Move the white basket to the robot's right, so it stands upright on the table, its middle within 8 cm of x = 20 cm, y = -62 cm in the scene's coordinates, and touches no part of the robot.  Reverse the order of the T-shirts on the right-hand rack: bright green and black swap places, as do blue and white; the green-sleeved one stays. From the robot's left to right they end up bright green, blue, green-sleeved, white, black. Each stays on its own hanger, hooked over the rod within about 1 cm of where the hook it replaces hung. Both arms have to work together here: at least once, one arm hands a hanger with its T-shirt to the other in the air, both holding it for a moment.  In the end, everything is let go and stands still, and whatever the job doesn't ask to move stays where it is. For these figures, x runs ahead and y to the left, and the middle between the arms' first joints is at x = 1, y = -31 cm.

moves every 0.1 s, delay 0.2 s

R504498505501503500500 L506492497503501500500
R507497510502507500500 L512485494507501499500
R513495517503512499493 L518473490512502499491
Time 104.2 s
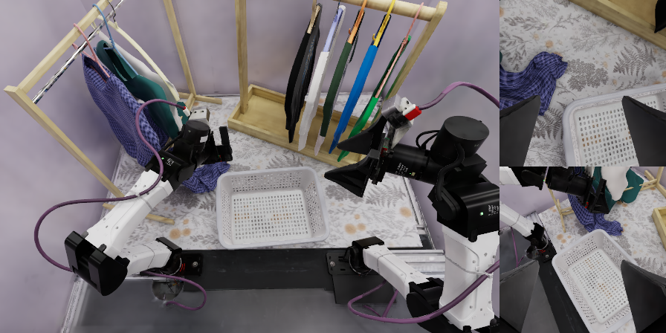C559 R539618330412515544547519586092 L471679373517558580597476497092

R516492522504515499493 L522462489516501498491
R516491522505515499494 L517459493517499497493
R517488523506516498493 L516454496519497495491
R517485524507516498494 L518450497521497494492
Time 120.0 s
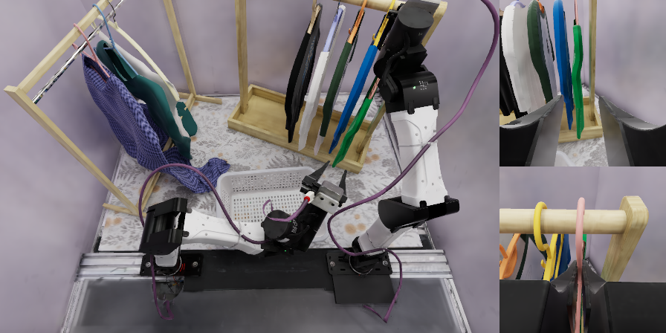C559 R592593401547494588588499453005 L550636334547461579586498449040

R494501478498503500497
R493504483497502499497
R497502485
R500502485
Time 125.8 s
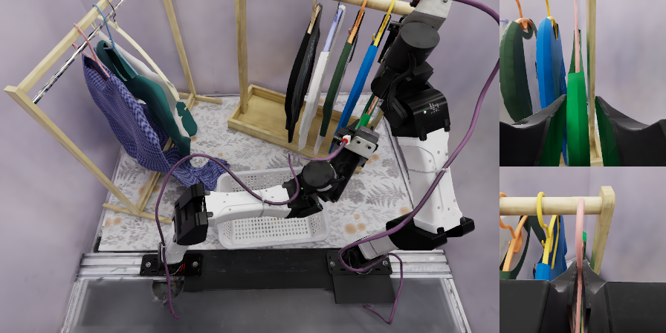C559 R588591388550494587587498450005 L567626357548462579586499448020

L498497499500500498487
L498497499500500498486
L498498500500500498486
L498497500
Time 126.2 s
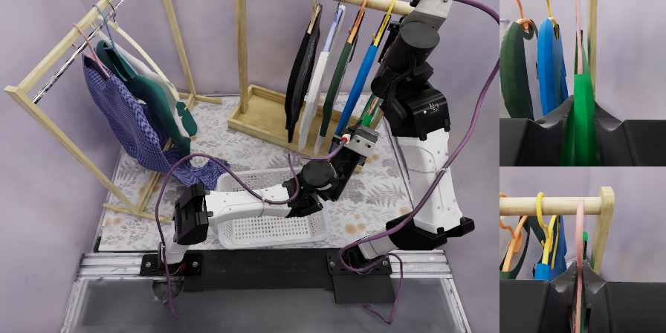C559 R588590388550493586587498450005 L567625357548462579586499448014

L498497499
L498498500
L499498500
L499498500
L499498500
L499498500
L498498499
L499498499
L499498500
L499498500
L499498500
L499498500
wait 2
R500501501500500500523
R500501501500500500523
R500501501499500500520
R500503500
R500504500 L501503499501500504490
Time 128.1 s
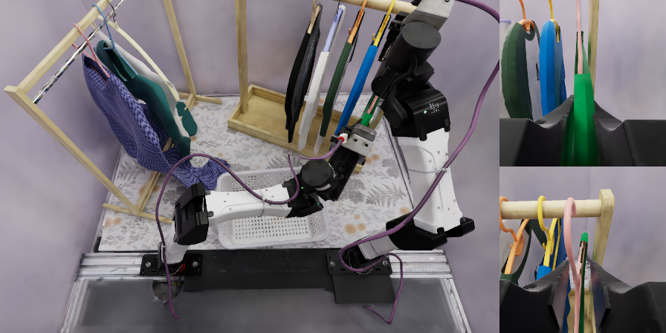C559 R588589388550492586587500450026 L567624358546461580585495448014

R499508502496500499500 L501503499501500504490
R499509503496500498500 L501503499501500504490
R494507495496500498500 L501503499500500504490
R490503487497500499500 L501503499500500504490
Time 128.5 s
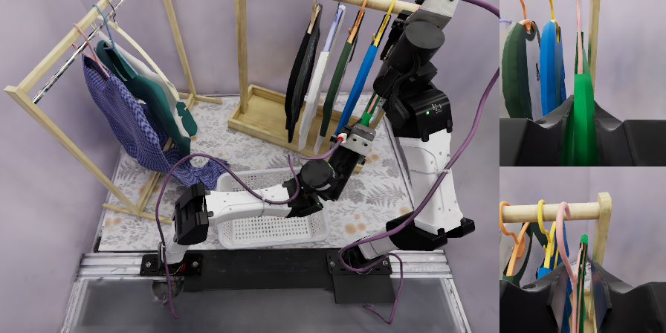C559 R588589387550492586587501450026 L567624358546461580585495448014

R485501477 L501502499500500503490
R485497468
R497495468501498504500
R510495471503496508500 L499498499
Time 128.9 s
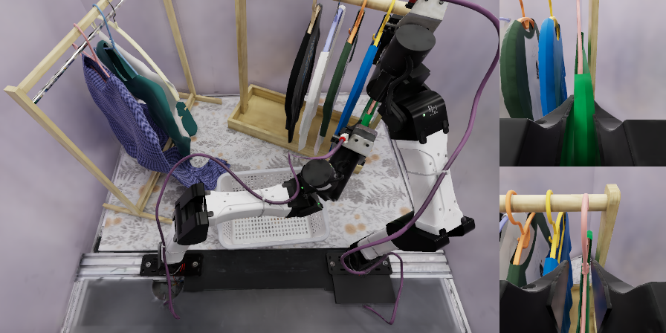C559 R583590385548494588588499452026 L567626358547462580586497448014

R520498480504493512500 L499497499
R522500486505490515500 L499497499
R517502492505486516500 L499497499
R509505497504482516500 L499497499
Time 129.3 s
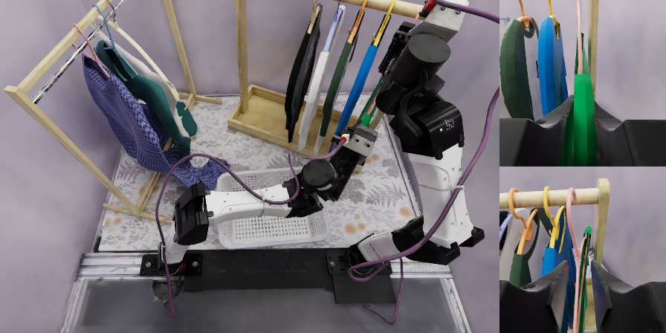C559 R586589377546495588588507454026 L567626358547463580586498449014

R503507500503481516500 L499497499
R498509503502480515500 L499497499
R496511504502480514500 L499497499
R495511505502480514500 L499497499
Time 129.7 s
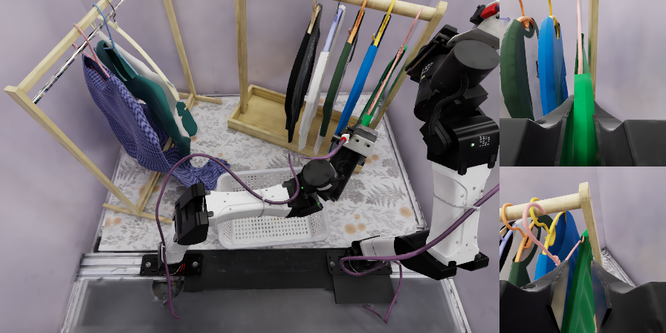C559 R596588374539496592589526463026 L567626358547463580586498449014

R495510504502480514505 L499497499
R495505503503480513505 L499497499
R495505503503480513500 L499497499
R495504503504480513500 L499497499
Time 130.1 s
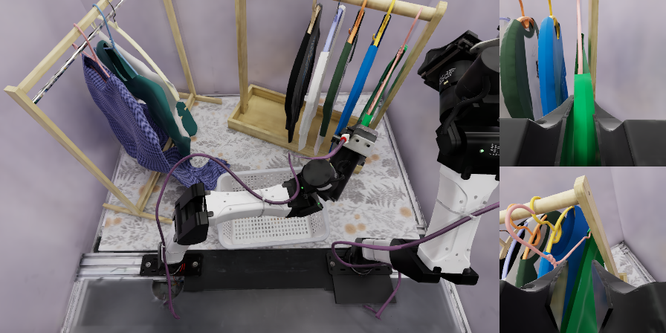C559 R600591374531498595589537472029 L567626358547463580586498449014

R495502502505480513500 L499497499
R495498501507481513500 L500498499
R491493501507484509500 L499498500
R491491500507485507500 L499498499
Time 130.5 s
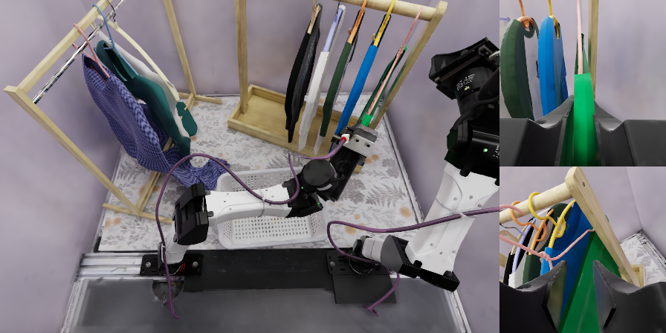C559 R603595374521501598584550481030 L567626358547463580586498449014

R492490500507486505500 L500498499
R498493500507487506500 L500498500
R500495500506490505500 L499498500
R498495500506489504500 L500498500
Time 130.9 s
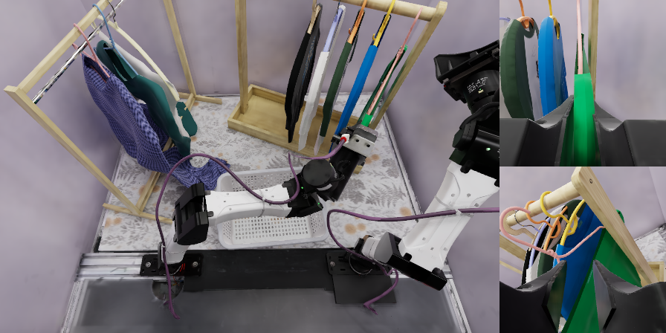C559 R604595374511499599580560491030 L567626358547463580586498449014

R497493499506490504500 L500498500
R497492498506492502500 L500498500
R496493499505494500500 L500498499
R495494499504495498500 L500498499
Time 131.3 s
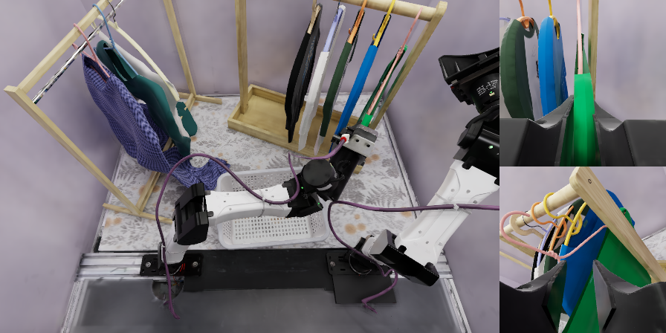C559 R605596374505497600575566498030 L567626358547463580586498449014

R496495499503497497500 L500498500
R498496499503498497500 L500498500
R499497500503498497500 L499498500
R499497500502499498500 L499498500
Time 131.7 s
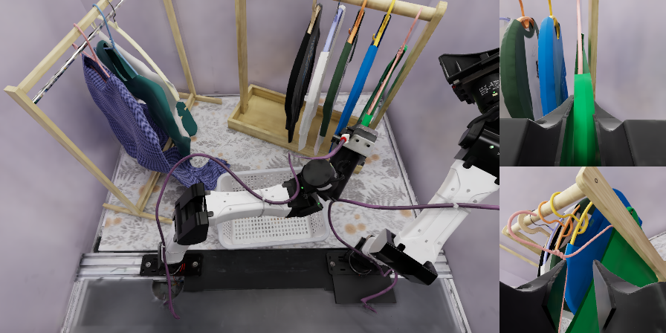C559 R604595374502496600575566501030 L567626358547463580586498449014

R500498500
L500498499
hold
hold
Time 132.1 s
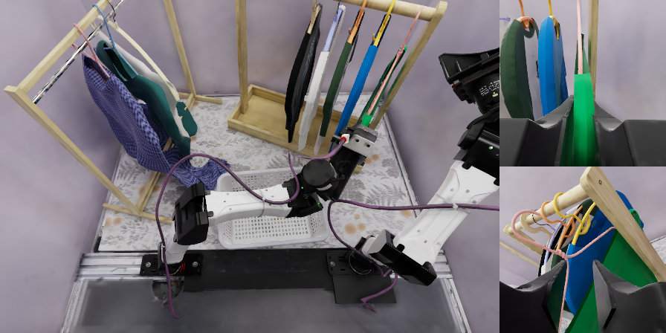C559 R604594374501494600576565503030 L567626358547463580586498449014

hold
L499498500
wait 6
L495496495499497501490
L490494490497495503490
L487491484495494504490
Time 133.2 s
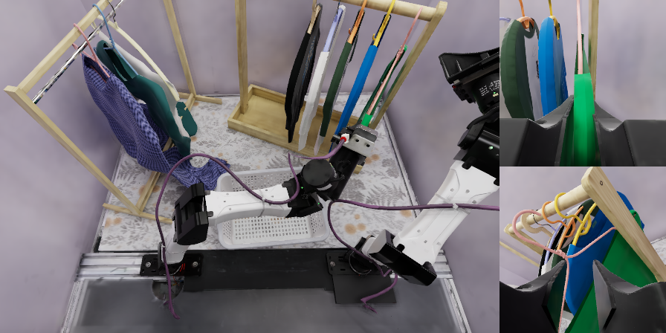C559 R604594374501493600576565504030 L567626358547463580586498449014

L484491482494493506490
L485492482493493507490
L486498484493493508490
L488503484493493509490
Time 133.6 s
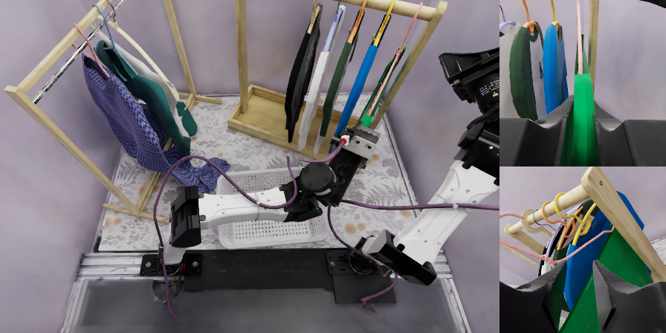C559 R604594374501494600576565504030 L563619350545464582586495450014

L489508485492493511490
L488508481492494511490
L486506479491495511490
L482502474491496510490
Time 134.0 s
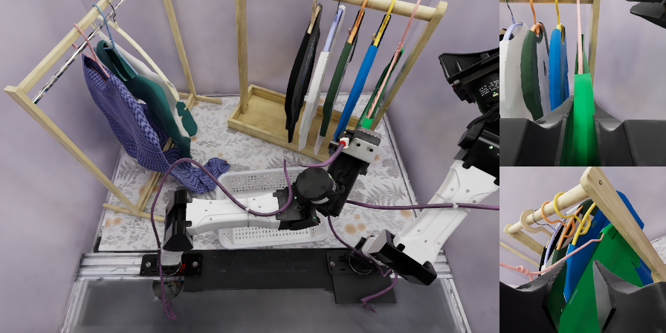C559 R604594374501494600576565503030 L560614343544469584588494452014

L478499472490497509490
L482502477491498508490
L480505477492499509490
L480507477493500510490
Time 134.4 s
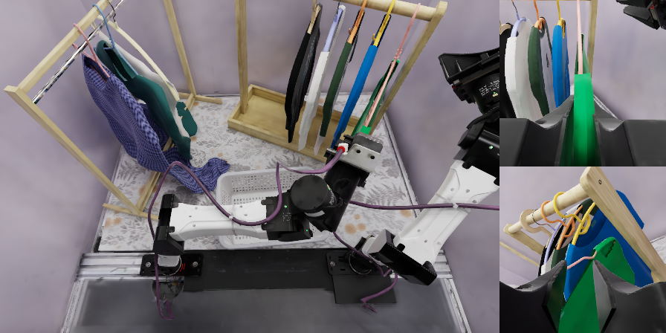C559 R604594374501494600576565503030 L553608333546476586587493451014

L480509473493502512490
L487512481494501511490
L484511481495502510490
L481512481495503511490
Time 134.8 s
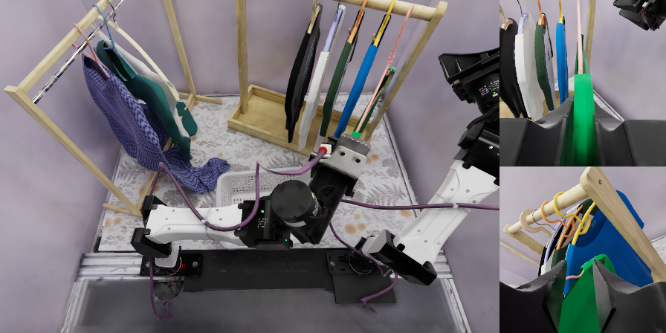C559 R604594374501494600576565503030 L546604326549480585585492449014

L478513480495503513490
L473511478495504513490
L470510477496505512490
L471513481496505512490
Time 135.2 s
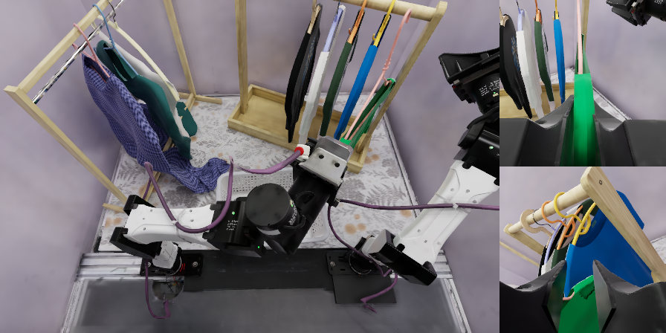C559 R604594374501494600576565503030 L538600319555485582582491443014

L469516485497504513490
L468517487497504513490
L471520488498504514490
L469521492499503514490
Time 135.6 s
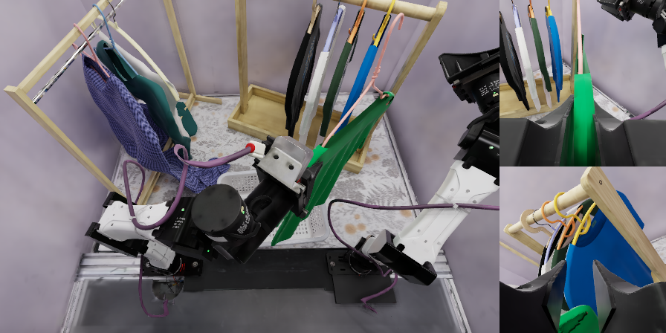C559 R604594374501494600576565503030 L524594311565490575574489434014

L468521496499501514490
L469522498500500515490
L468522502500499514490
L468524506501497514490
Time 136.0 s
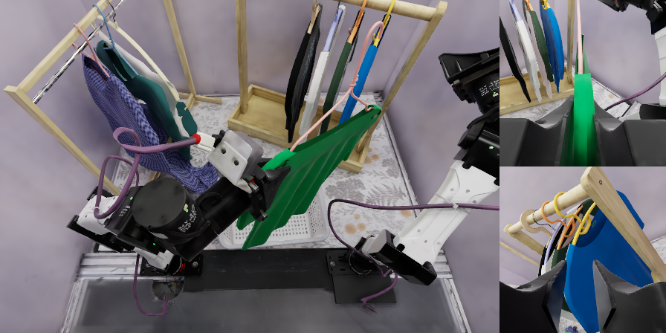C559 R604594374501494600576565503030 L513593308571493570569488429014

L467526509501496515490
L466525512502494514490
L467524515502493514490
L468526517503492514490
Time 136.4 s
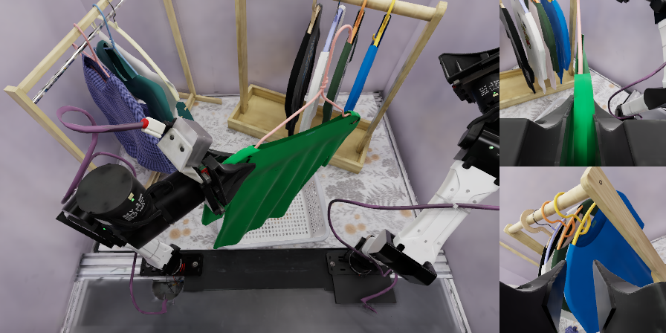C559 R604594374501494600576565503030 L499592310574497567566487426014

L481525513504492514490
L483525515505489514490
L484524518506487515490
L480523522506485515490
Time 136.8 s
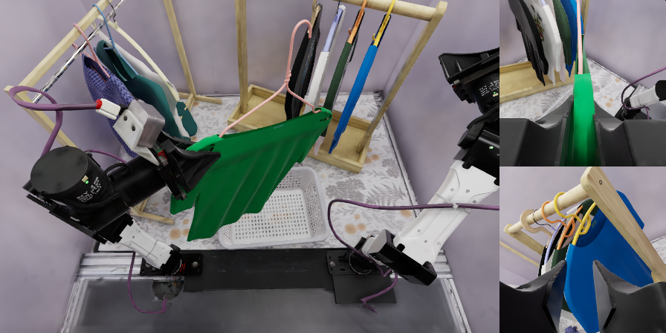C559 R604594374501494600576565503030 L483593317574500568567486427014

L483521528506480516490
L486519533507475516490
L500517534506472516490
L515517532506473516490
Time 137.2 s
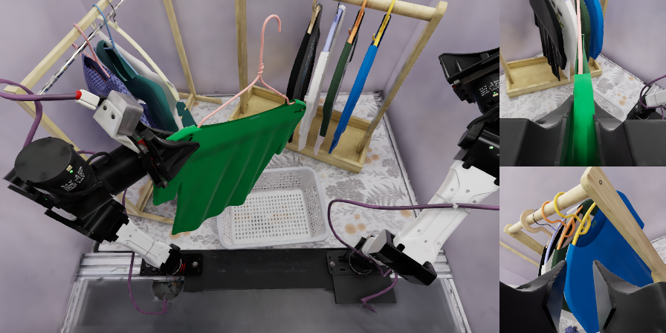C559 R604594374501494600576565503030 L473595325564502577576488437014

L533517532506477515490
L549518533505481514490
L549516525504488512490
L550514528504491508490
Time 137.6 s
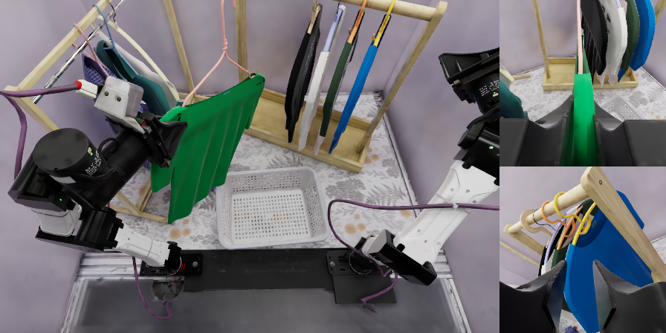C559 R604594374501494600576565503030 L470596336541502591591494459014

L549515532504492506490
L541516529503492507490
L540516532503494506490
L542516535504495505490
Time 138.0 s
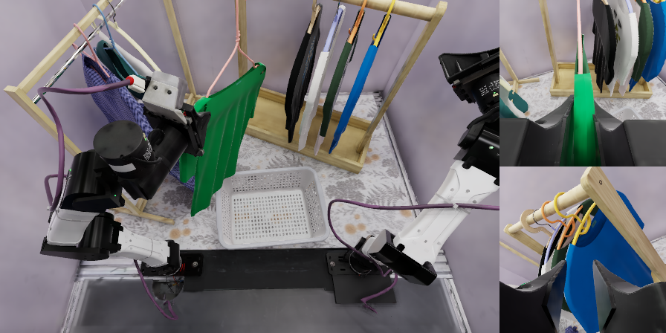C559 R604594374501494600576565503030 L478598343534500594594496466014

L544522543505495505490
L546526546505496506490
L547526547506498504490
L546525547506499503490
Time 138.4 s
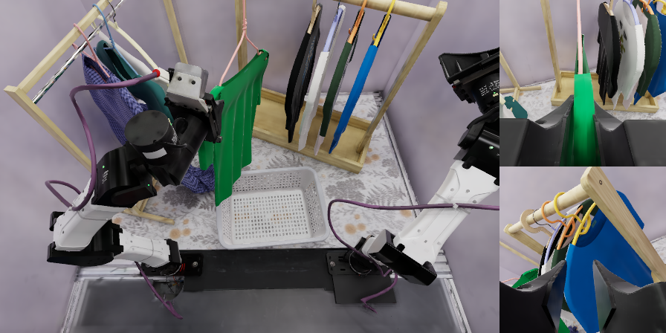C559 R604594374501494600576565503030 L484599352530495595595496470014

L544527548507500502490
L543528549507500502490
L541531550507501502490
L539531551507501501490
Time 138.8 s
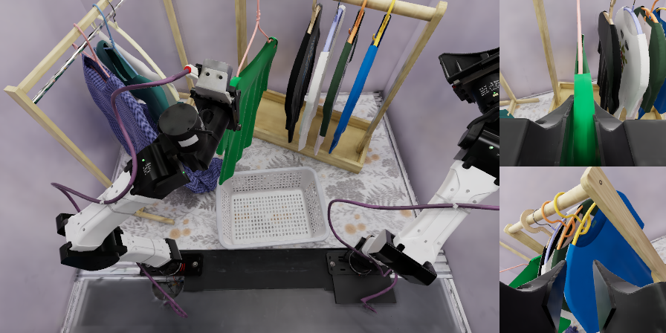C559 R604594374501494600576565503030 L493603364529488595595498470014

L536533551507502501490
L533534551508502500490
L531535550508502500490
L529536550509503499490
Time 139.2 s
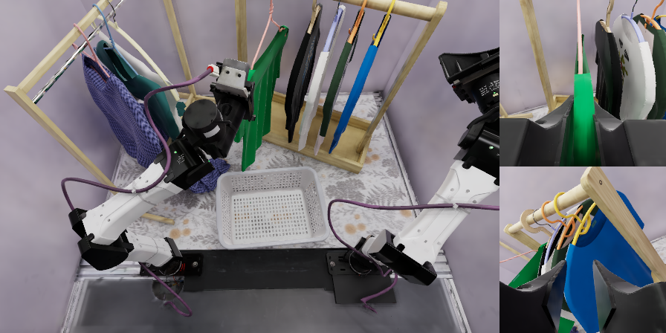C559 R604594374501494600576565503030 L500609377531480593595498468014

L527537550509503499490
L524537548509504498490
L518531537507502499490
L515529533506502499490
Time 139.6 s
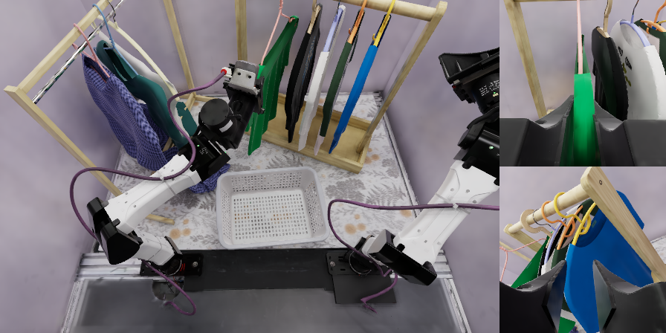C559 R604594374501494600576565503030 L506615389533471590594498465014

L512527529505502499490
L509528530505501499490
L508534531503500500490
L508535526
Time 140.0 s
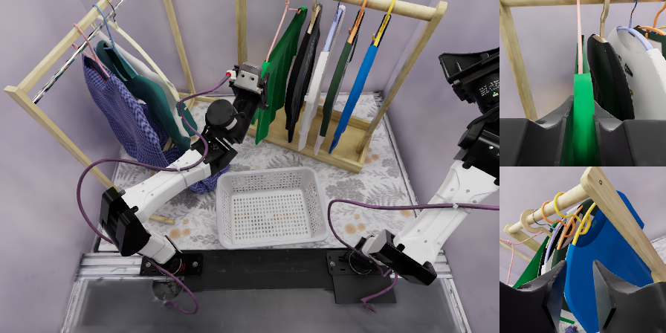C559 R604594374501494600576565503030 L508617395535462586592498461014

L507534523
L505531521498498501490
L503531522498497501490
L503534524498497501490
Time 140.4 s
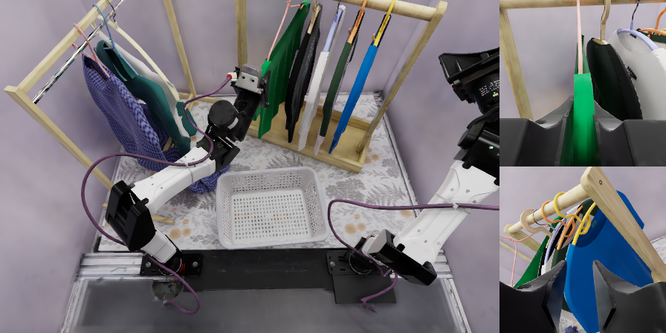C559 R604594374501494600576565503030 L510618398536459584592498460014

L503538525497497502490
L504540525496497502490
L503538523496497502490
L503535520496497502490
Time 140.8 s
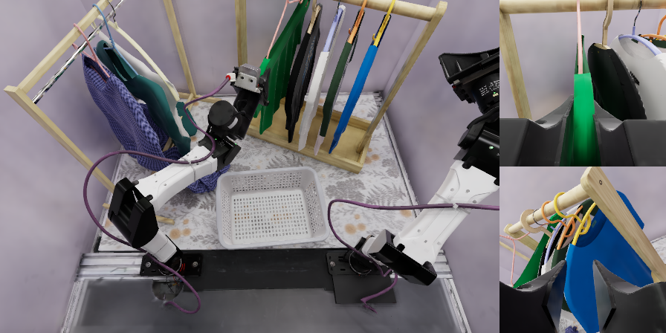C559 R604594374501494600576565503030 L509619400535456583592498460014

L503533518496497502490
L503532517495497502490
L503533517495497503490
L504534517494497503490
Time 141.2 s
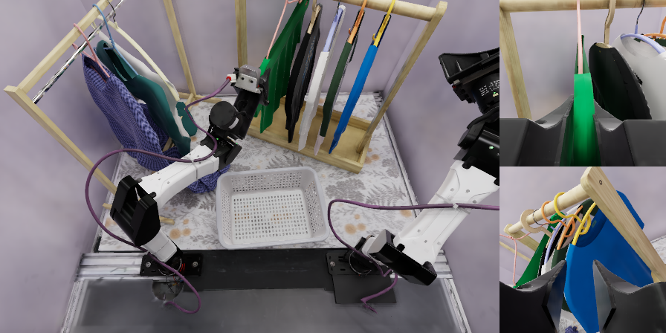C559 R604594374501494600576565503030 L509620401534455582592498461014

L503533516494498503490
L502524511495498503490
L498509505
L497496500
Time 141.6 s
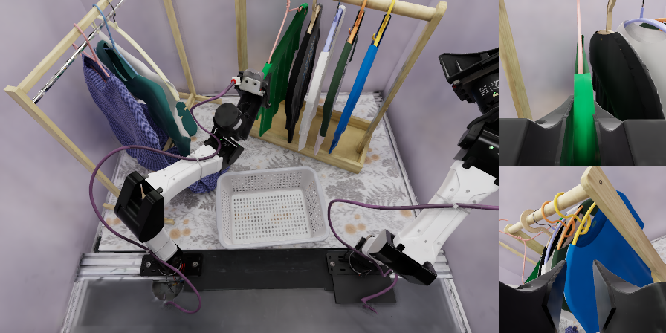C559 R604594374501494600576565503030 L511628405535459584592499461014

L497493498
L497493498
L497493498
L498493498
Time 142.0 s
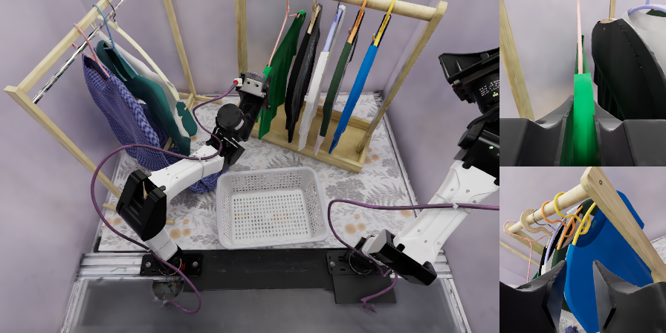C559 R604594374501494600576565503030 L511630406534461585593499462014

L498493498
L498493498
L498493498
L499494498
L499494498
L499494498
L499494498
L499495498
L500497499
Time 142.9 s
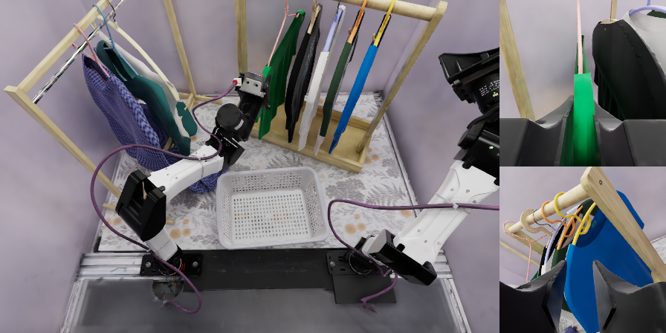C559 R604594374501494600576565503030 L510629405534461586593499463014

L500498500
hold
hold
hold
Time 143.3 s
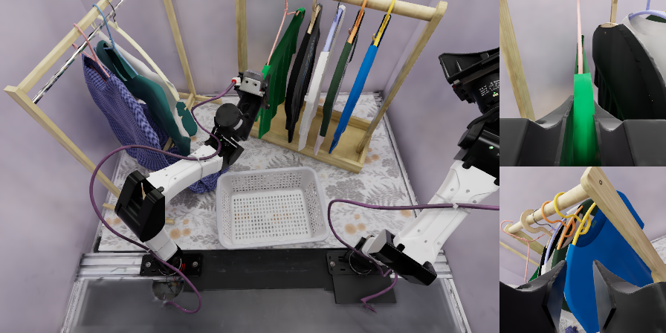C559 R604594374501494600576565503030 L510628405534460585593499463014

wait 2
L505504505501500500490
L509506509
L511507513
L513511517
L513517519
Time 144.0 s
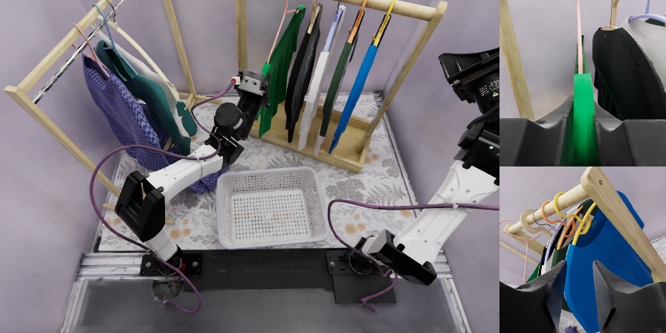C559 R604594374501494600576565503030 L510626406533459585593498463014

L511519520
L509519518
L509517516
L509517513
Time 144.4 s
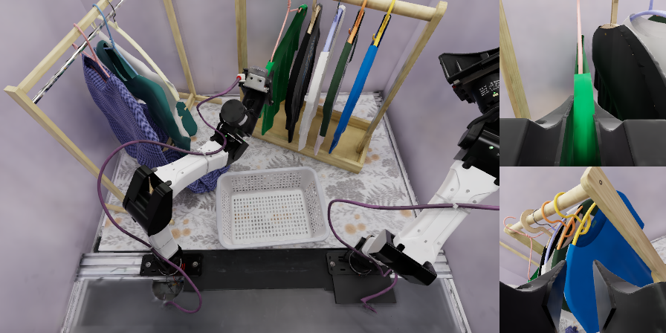C559 R604594374501494600576565503030 L513629410533460585593498463014

L509517511
L508514509
L508514508
L507515507
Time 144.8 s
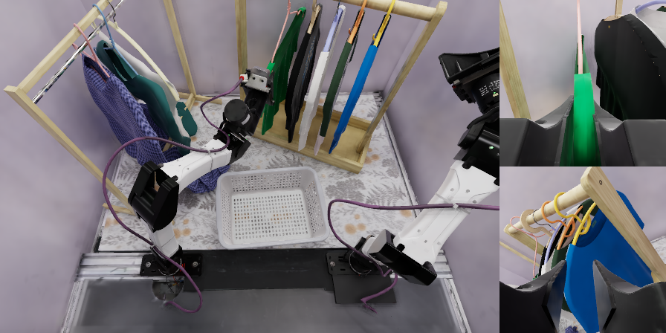C559 R604594374501494600576565503030 L513633413532460586593498464014

L508516507
L508519506
L508522506
L507524506
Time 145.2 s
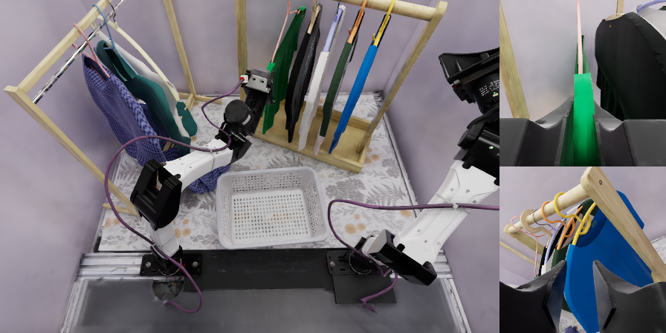C559 R604594374501494600576565503030 L514633414532459585593498464014

L507523506
L507524505
L507525505
L508525505498502502490
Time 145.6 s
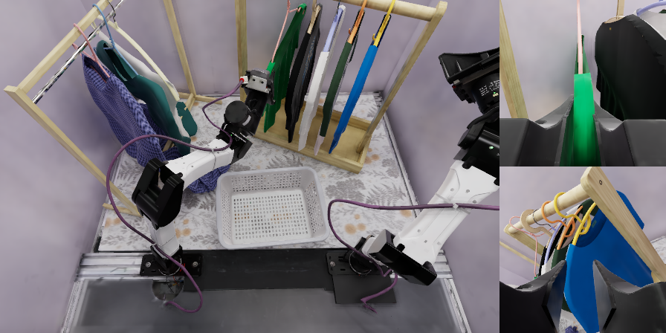C559 R604594374501494600576565503030 L514633414531457585593497464014

L508525505498502502490
L508526505498502502490
L507525505498502503490
L505519503498501503490
